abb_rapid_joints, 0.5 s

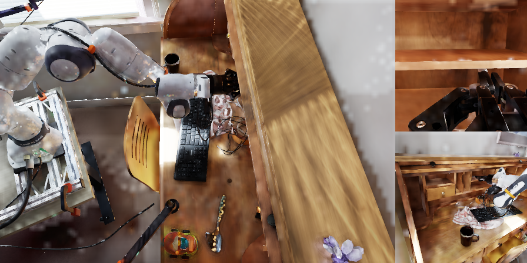R joints -5 52 -16 -95 2 230 12, 816 -254 259, 94 -31 -12, 31 95 1, 13. Camera 391 -693 1015, 19 41 -89, 90 -44 -1
MoveAbsJ [-5.5,52.2,-16.2,-95.4,1.8,230.1,11.7], vmax, fine, tool0;
g_MoveTo 13.0;

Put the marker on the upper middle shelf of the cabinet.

MoveAbsJ [-5.6,51.5,-16.1,-96.3,1.5,229.9,11.5], vmax, fine, tool0;
g_MoveTo 34.3;
